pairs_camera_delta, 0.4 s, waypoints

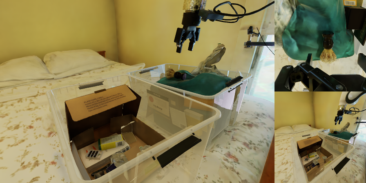R 220 -185 708, -6 87 49, -77 27 -58, 88. Camera 422, -2 -92 -40

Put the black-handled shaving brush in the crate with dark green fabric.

position x=+3 y=+5 z=+3 rotation rx=-0.9 ry=+0.5 rz=-1.0 grip=-1
